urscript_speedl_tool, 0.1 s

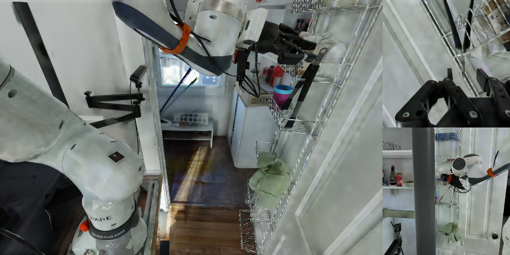R 324 68 499, 97 24 -6, 17 -49 85, 45. Camera 592, 0 53 85, 100 0 0

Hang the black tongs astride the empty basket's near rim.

speedl(in_tool([-0.005, -0.002, 0.041, 0.00, 0.00, 0.00]), a=5)
rq_move(126)
